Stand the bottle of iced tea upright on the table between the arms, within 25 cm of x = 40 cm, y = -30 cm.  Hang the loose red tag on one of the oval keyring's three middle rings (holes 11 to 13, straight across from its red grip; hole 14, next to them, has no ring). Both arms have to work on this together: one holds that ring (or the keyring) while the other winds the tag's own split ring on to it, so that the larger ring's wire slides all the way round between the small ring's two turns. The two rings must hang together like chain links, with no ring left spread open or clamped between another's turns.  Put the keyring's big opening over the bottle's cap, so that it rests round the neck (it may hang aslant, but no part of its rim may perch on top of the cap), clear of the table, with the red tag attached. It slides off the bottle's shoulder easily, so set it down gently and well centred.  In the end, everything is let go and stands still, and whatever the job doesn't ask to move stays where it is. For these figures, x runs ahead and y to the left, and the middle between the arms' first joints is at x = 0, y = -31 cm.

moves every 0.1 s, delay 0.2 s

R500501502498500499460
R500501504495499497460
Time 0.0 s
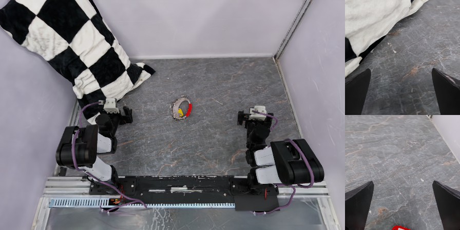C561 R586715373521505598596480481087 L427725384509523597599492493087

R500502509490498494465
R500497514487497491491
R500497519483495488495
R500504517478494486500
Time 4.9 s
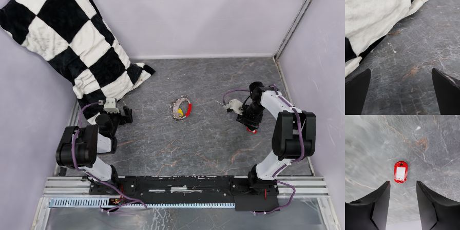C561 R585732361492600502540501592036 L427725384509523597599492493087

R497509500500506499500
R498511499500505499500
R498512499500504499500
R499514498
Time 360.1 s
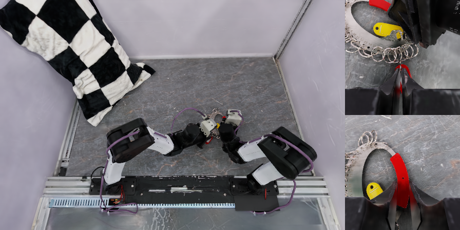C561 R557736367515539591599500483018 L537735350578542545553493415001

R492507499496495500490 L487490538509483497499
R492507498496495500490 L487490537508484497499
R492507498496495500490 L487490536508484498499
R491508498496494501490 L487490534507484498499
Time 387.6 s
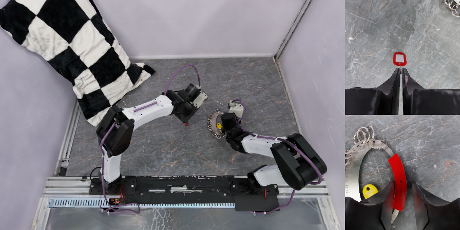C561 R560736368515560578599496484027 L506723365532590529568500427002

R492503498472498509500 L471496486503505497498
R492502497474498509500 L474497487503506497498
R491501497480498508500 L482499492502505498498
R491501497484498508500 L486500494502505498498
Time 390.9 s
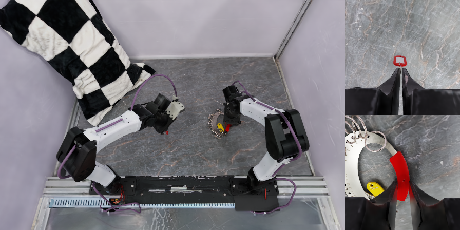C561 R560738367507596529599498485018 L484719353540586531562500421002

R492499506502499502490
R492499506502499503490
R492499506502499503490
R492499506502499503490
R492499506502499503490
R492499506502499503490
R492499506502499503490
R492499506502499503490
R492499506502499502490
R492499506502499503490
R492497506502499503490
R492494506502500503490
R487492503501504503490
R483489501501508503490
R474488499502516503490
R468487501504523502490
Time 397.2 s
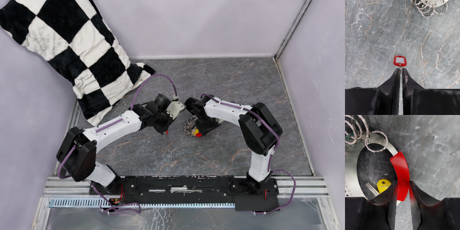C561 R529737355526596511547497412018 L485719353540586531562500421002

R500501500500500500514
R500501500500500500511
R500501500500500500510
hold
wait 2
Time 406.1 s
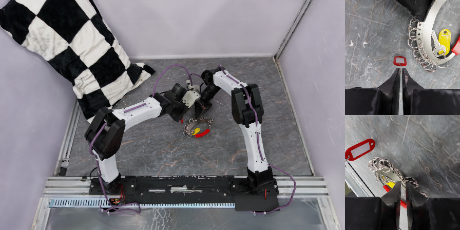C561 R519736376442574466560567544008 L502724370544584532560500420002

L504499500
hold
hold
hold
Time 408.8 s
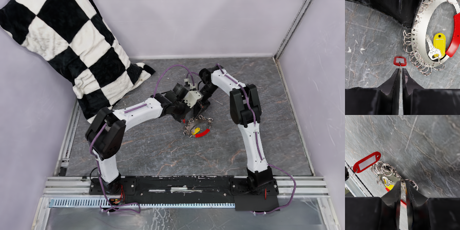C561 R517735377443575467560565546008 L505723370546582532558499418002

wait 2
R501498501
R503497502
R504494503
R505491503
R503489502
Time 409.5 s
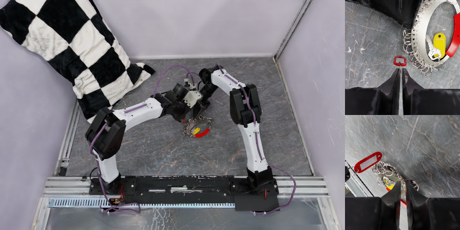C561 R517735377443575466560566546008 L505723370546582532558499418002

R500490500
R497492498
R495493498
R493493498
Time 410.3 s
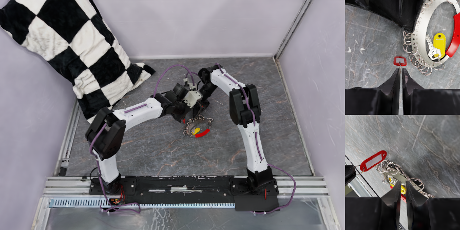C561 R516734376444575465560566545008 L505723370546582532558499418002

R497498501
R498497501
R498496501
R499496500
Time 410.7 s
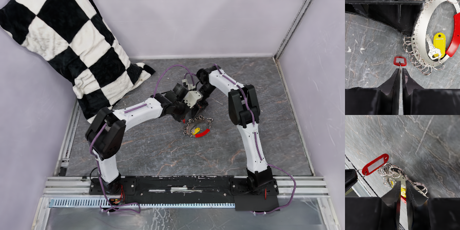C561 R514734376444575465560566545008 L505723370546583532558499418002

R499496500
R499496500
R499494501
R499493501503500501500
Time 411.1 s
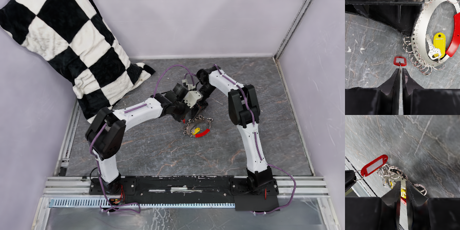C561 R514735376444575465560566544008 L505723370546583532558499418002

R499493502
R499495501
hold
hold
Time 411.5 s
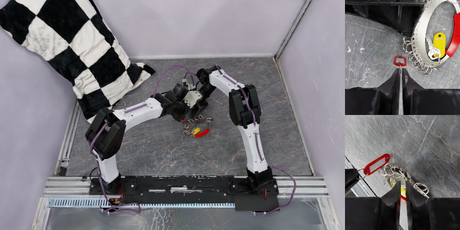C561 R514733376443575467560566546008 L505723370546583532558499418002

R501502500
R501502500
R501502500
R501502500
R501502500
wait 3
R501503500499500500506
R501503500499500500506
R502505500
R502507500
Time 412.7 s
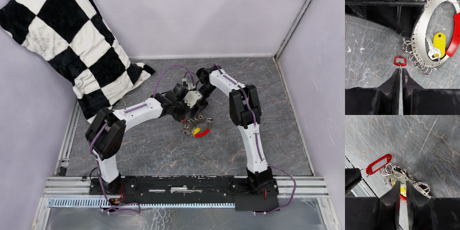C561 R514733376443575467559566546011 L505723370546583532558499418002

R502509500
R502511500
R502512500
R502513499
R502512499
R502511499
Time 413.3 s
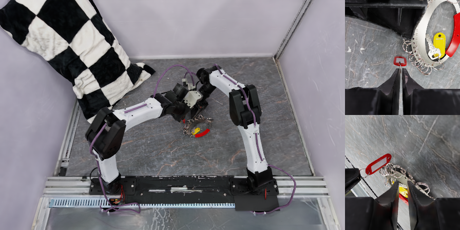C561 R514733376443575467559566546013 L505723370546583532558499418002

R502510500
R502510499
R501509499
R501508498
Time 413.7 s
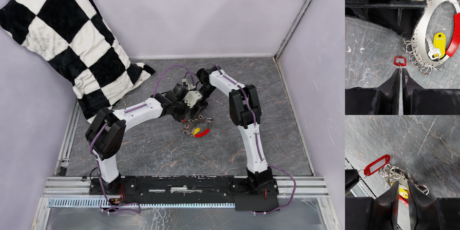C561 R514734376443575467559566546013 L505723370546583532558499418002

R501505499
R501503500
R501502500
R501502500
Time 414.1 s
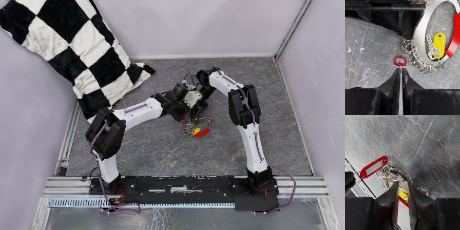C561 R514735375443574466559567545013 L505723370546583532558499418002

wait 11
R500501501
R499501501
R498501502
R497501502
R497501502
R497501502
R498501503
R498501503
R498501503
R498501503
R498501503
R498501503
R498501502
R498501502
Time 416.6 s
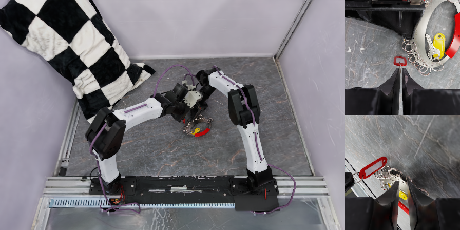C561 R514736375443574465560567545013 L505723370546583532558499418002

R498501502
R498501502
R499501502
R499501502
R499501502
R499501502
R499501502
R499501502
R499501502
R499501502
hold
R500501501501499500487
R501501501501499500487
R501499499500500500494
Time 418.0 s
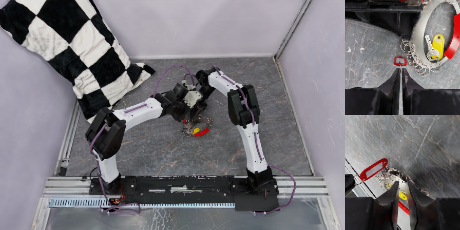C561 R513736376443575466560566545010 L505723370546583532558499418002

R502497497
R502497497
R502497497
R502497497
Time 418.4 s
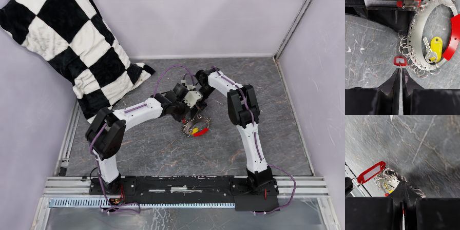C561 R513737376443575467559566546000 L505723370546583532558499418002

R502497497
R502497497
R502497497
R502498497
R502498497
R502498497
R502498497
R501498498
R501497499
R501498500
R501498500
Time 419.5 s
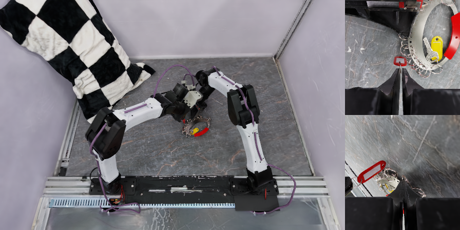C561 R513737376443575466559566546000 L505723370546583532558499418002

R501498501
R501498501
R500498501
R500498501
hold
R500498501
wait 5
R500497501
R500495501
R501490502
R502485502
R502482502500504500500
R500479502500508502500
R499478502500516503500
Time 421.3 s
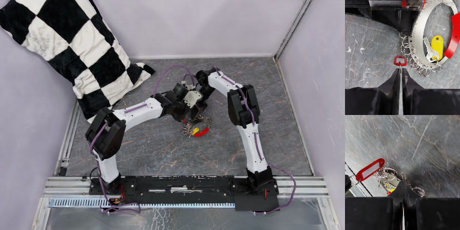C561 R514737375444576466560565546000 L505723370546583532558499418002

R498481501499523504500
R496485502499528504500
R492488506499530505500
R489490510500531506500
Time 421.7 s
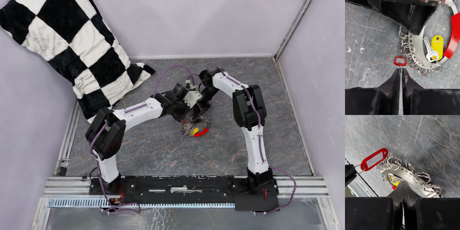C561 R517733373442577472567564539000 L505723370546583532558499418002

R489490512501531507500
R490490513501532507500
R491488514501532507500
R491487516502532506500
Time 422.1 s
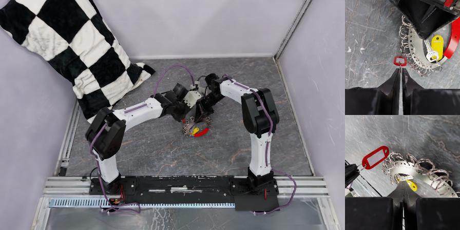C561 R517732370437577487574564519000 L505723370546583532558499418002

R491488516502532506500
R492489516502532506500
R492490515501532507500
R492491515501532507500
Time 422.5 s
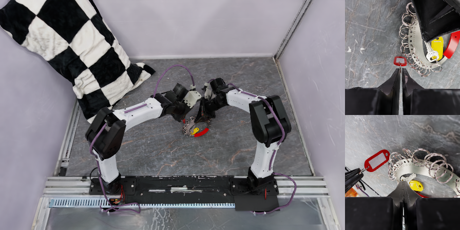C561 R518731369436577506577564497000 L505723370546583532558499418002

R492491514502532507500
R491491513502531507500
R491490513502531507500
R491490514503531507500
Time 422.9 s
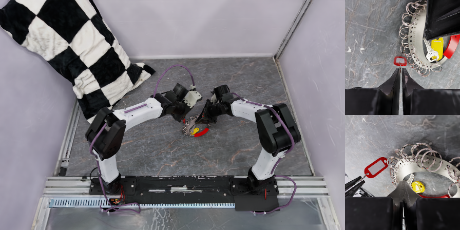C561 R519732369440577524573564475000 L505723370546583532558499418002

R492491514503532506500
R493491513502532506500
R494491513502532507500
R496491513502532507500
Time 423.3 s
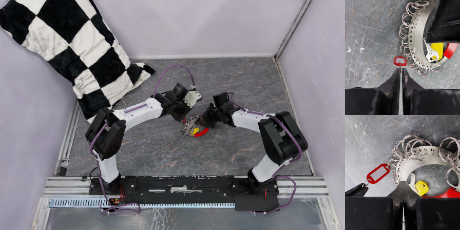C561 R519732368449577539563564457000 L505723370546583532558499418002

R497492512503531507500
R497492512503526506500
R497492512503521506500
R497492513503515506500
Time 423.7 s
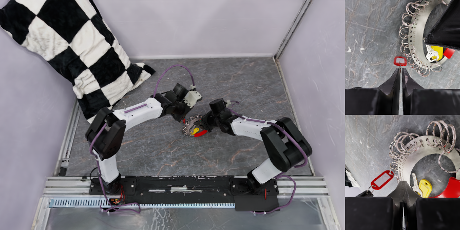C561 R519733367461576551550565442000 L505723370546583532558499418002

R496492511503510505500
R495493509502506505500
R493493507502504505500
R492493506502502505500
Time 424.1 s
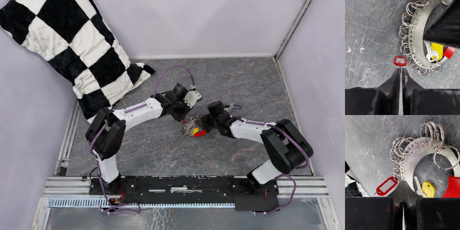C561 R520732369467576557541565437000 L505723370546583532558499418002

R492493506502502505500
R493494505502501504500
R494496504502501503500
R496498503
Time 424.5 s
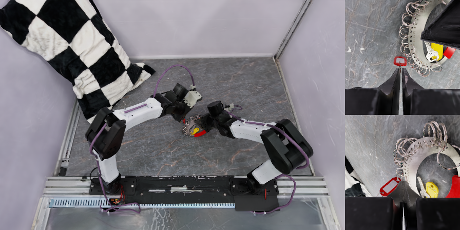C561 R520731370467574558538567436000 L505723370546583532558499418002

R498500501
hold
R501502500
R501503499
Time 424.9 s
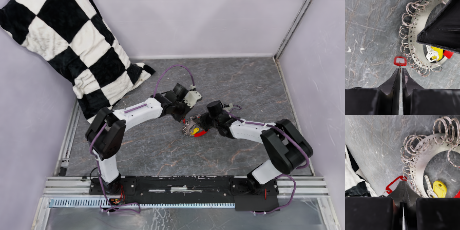C561 R518730371465572560536569437000 L505723370546583532558499418002

R501503499
R501503499
R501503499
R501503499
R501503499
R501502499
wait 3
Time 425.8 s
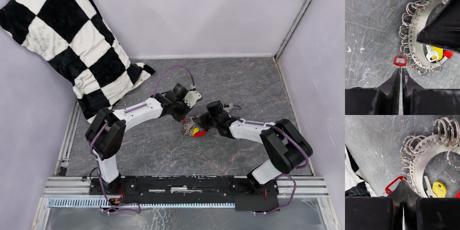C561 R518730371466572560536569437000 L505723370546583532558499418002

R502504501501500500500
R503507503503500501500
R504510505505500502500
R504510506506500503500
R502506508508500504500
R501500509508500504500
R499498509507499504500
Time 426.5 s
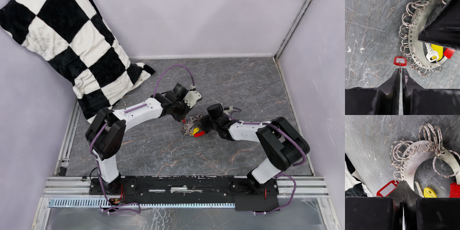C561 R519735370466572560536570438000 L505723370546583532558499418002

R499499508506499503500
R499500506505499502500
R500502503503499501500
R500500502502499501500
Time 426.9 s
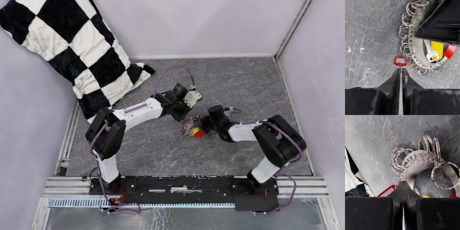C561 R519736372464568564534573441000 L505723370546583532558499418002

R500498503
R500498502
R500498502
R500498502
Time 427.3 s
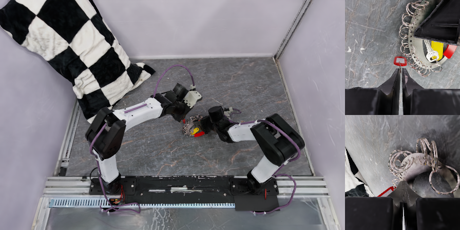C561 R519737372464568564534573441000 L505723370546583532558499418002

R500498502
R500498501
hold
hold
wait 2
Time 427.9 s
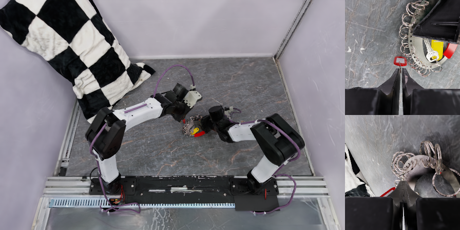C561 R519736373464567565533574442000 L505723370546583532558499418002

hold
hold
hold
R500501500
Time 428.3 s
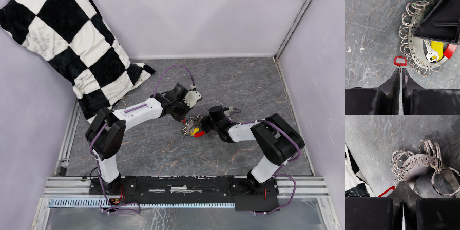C561 R519737372463567565534574442000 L505723370546583532558499418002

R500502501
R500504500
R500506501
R501508500
R501508500
R501510499
R502510498
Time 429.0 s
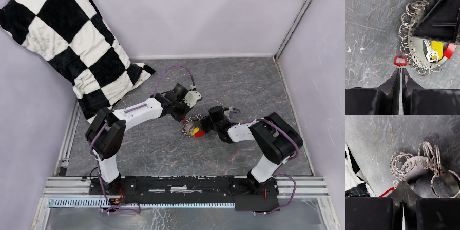C561 R519737373462566565533575443000 L505723370546583532558499418002

R503510497
R504510496497500498500
R504510495497500498500
R504510495497500498500
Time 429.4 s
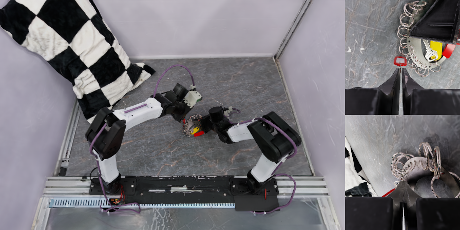C561 R518737374461564566532577445000 L505723370546583532558499418002

R504510495497500497500
R504510495497500497500
R504510495497500497500
R504510496497500497500
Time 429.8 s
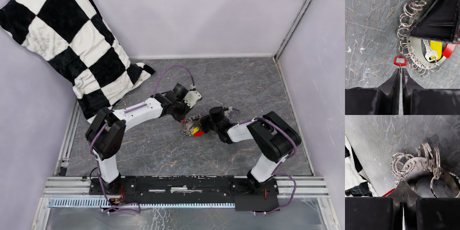C561 R518737374461563567532577445000 L505723370546583532558499418002

R504509495497500497500
R504509495497501497500
R504509495497501497500
R504509495497500497500
